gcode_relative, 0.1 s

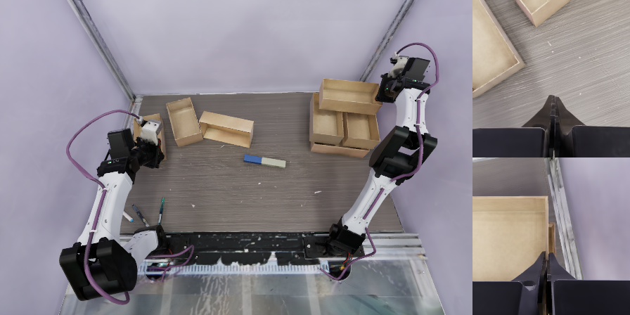R 543 -544 176, 75 -17 -64, -20 -98 2, 3. L 298 305 154, 71 -26 -65, -34 -94 0, 0. Camera -113 16 856, 49 2 -87, 0 -100 -3

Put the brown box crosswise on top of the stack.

T1 G91 G1 X-1.2 Y1.7 Z0.2 A0.4 B0.4 C0.2 S0.0
